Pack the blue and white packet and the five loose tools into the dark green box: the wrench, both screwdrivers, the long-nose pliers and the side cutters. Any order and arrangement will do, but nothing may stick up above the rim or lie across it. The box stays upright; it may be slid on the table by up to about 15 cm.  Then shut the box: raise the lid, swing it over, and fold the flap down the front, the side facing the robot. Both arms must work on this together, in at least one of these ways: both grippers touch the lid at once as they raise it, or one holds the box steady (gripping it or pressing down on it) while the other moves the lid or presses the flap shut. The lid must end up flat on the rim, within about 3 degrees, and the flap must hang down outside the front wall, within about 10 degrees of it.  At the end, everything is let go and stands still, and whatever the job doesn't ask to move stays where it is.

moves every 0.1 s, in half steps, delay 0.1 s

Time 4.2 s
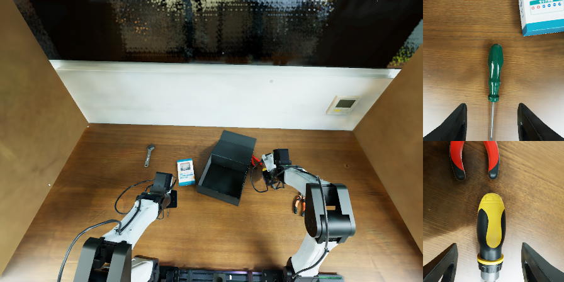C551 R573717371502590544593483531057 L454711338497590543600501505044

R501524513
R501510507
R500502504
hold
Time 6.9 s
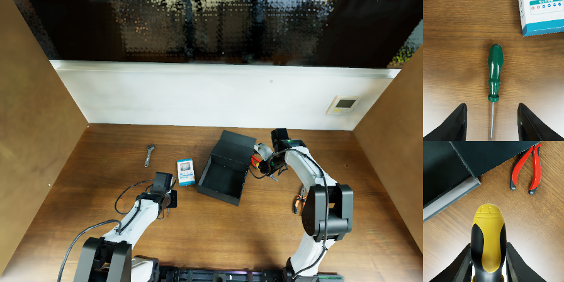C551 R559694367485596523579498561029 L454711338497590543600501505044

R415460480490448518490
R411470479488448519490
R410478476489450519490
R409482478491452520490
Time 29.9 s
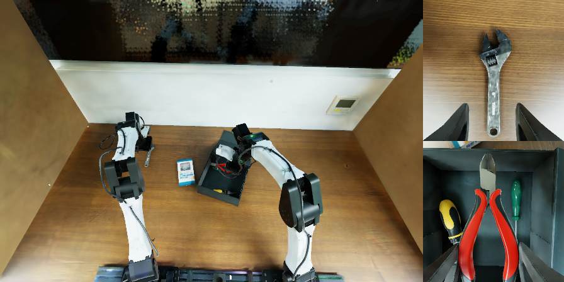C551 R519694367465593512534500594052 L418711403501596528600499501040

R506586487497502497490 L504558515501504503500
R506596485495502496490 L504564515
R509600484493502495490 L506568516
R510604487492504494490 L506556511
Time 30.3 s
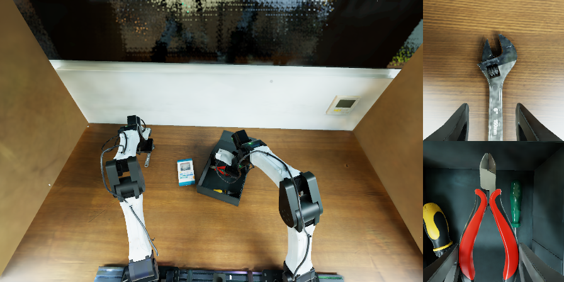C551 R519703368463592516534497594052 L417718405501595530600499501040

R512614483488504493490 L507540509
R512612481486504492490 L504518511
R514606478484502491490 L505512509
R514580478486502492490 L506512507
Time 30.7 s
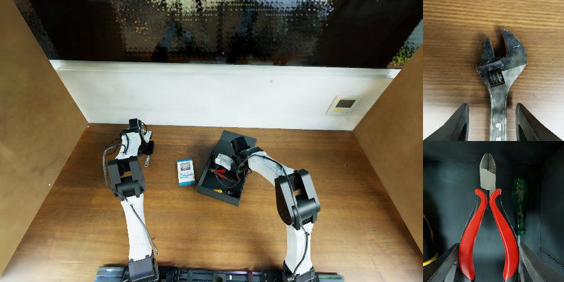C551 R519713369463591517535496594052 L417723406500596529600500501040

R512560481489502491490 L506512507
R512552483491502492490 L507512505
R513550484491502492490 L506512507
R512550483490502493490 L507512505
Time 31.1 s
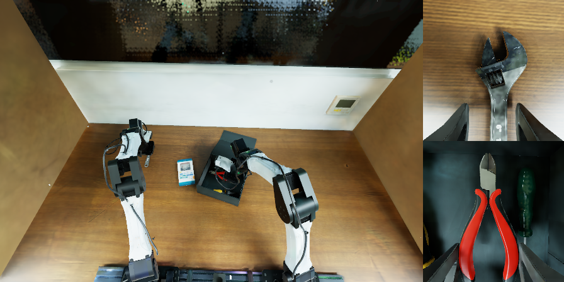C551 R519716368463591516535497594052 L417723406500596529600500501040

R512550481490502493490 L507508503
R511544485490502493514 L507506503500502500460
R508528491493502495513 L506506502500502500460
R503510497499502497511 L506506501498502499484
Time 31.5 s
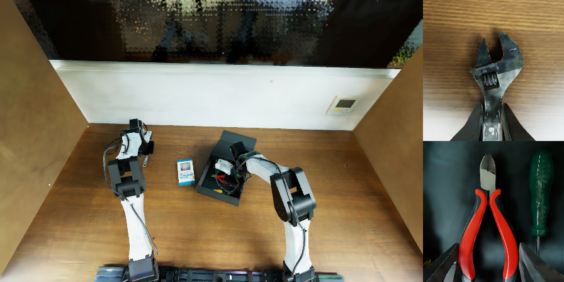C551 R520721366465593513535500594058 L416724406500596529600500500016

R503504499 L506506501498502499485
L506506501498502499485
L506504501
R500482500 L504486500
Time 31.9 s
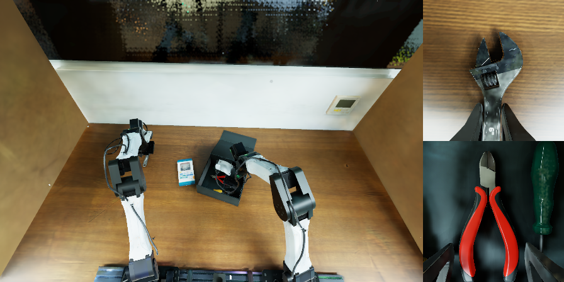C551 R520722366466593513536500593063 L417724407499596530600501500016

R500464500 L504468500
R497424501 L514438497501506498490
R495382511 L520408498503510499490
R498356521513502506500 L533400499508520501490
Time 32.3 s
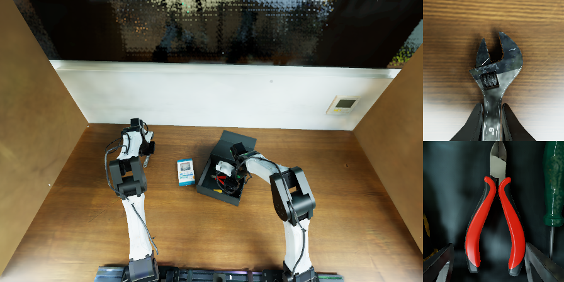C551 R522721363469595507536505593063 L419723404501597523600500498016

R500346526518506508500 L541396507514528502490
R500370524517506507500 L538404503515526500490
R523402512514516504500 L546392494513532499490
R546424500510526502500 L553380488515536500490
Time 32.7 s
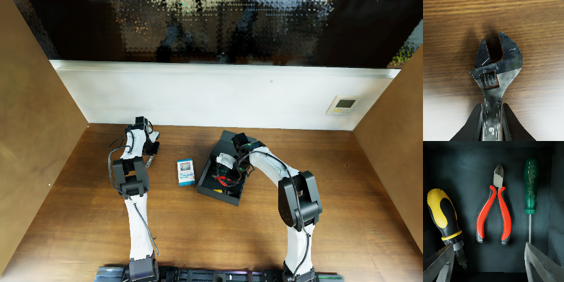C551 R522705363468594509537504593063 L425721402504598519599499485016

R570440489506536501500 L563372486518542499490
R583454484504542500500 L571370483518544499490
R585466480503544499500 L572376479516546498490
R582472481504544500500 L571386478514546497490
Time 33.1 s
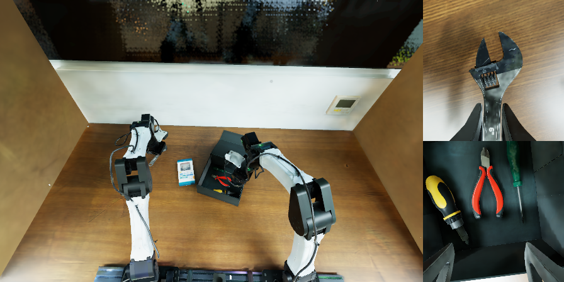C551 R532700361471595514552503585063 L436713399508598517594499465016

R582470483505544498500 L571394477514546497490
R582468483505544498500 L574400475515546496490
R582470483505546498500 L576404472515546496490
R583472484507546499500 L577406473516546494490
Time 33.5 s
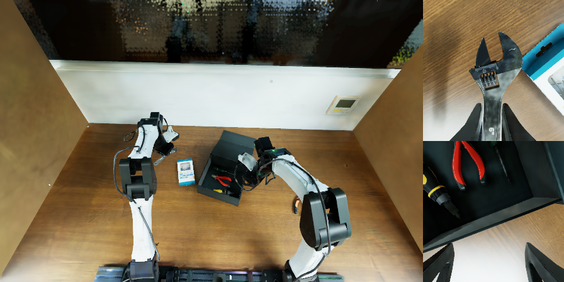C551 R545700357477596519570503571063 L448708395512598513582497444016

R584472482507546499500 L576412470516546494490
R584474482505544498500 L577418468516546494490
R582474481505544498500 L578422466514544493490
R582476481505544498500 L580424467514544493490
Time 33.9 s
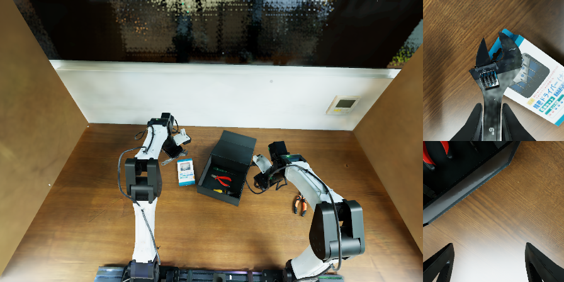C551 R558699353483596523585502553063 L460706390516598509566496425016

R583478479505544498500 L579426469515544491490
R583480479505544498500 L577428468515544491490
R581484479507544499500 L576428466514544489490
R581488479508544497500 L576426466514544489490
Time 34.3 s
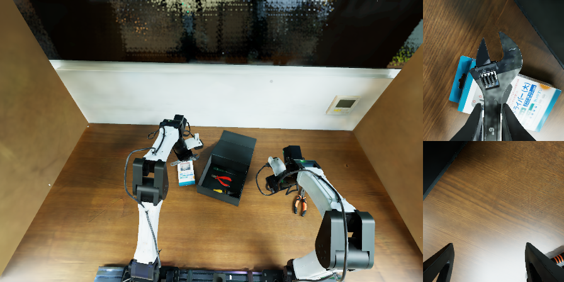C551 R571699349489596525595502532063 L474706385519598505546495412016

R581494479506544496500 L578426466514544489490
R581498479506544496500 L580426467514542489490
R579504478506544496500 L580426467515542487490
R578508475506544496500 L589426467513546484490
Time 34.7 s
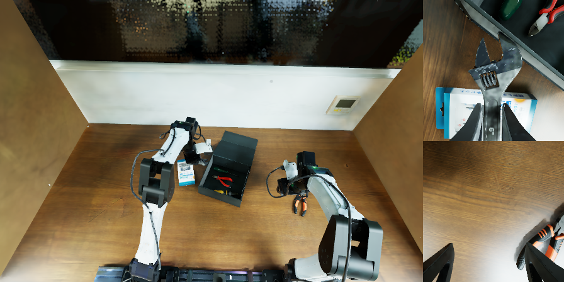C551 R583701345496596527600502509063 L484706380520598499526494404016

R576510476506544496500 L601426463512548481490
R576514476504544495500 L607426466511550479490
R576516476504544495500 L608434466510548478490
R573516477504542495500 L602444470508546477490
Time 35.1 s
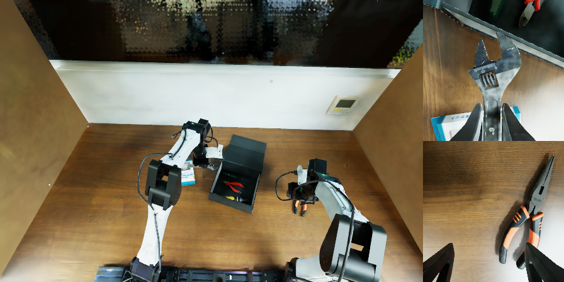C551 R595706341503596527599501486063 L497703375520598496503495400016

R553510484503532497500 L572458479506532481490
R539506486501524498500 L550466485505526485490
R533506490501518498500 L540464489504522486490
R531508489501516498500 L538462493506520487490
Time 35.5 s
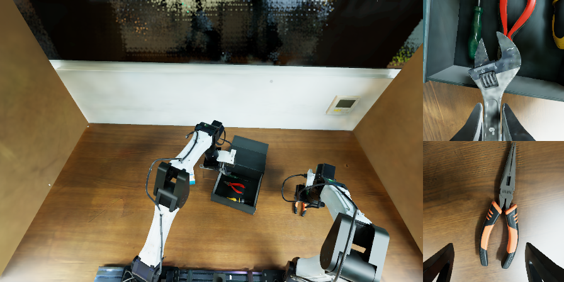C551 R603708339508596528596500471063 L509701370523597491483495402016

R526510490501514498500 L541462492506518487490
R519506491499510497500 L534462493506512487490
R516502494499508497500 L526462496506510487490
R512500497 L520462498506508487490
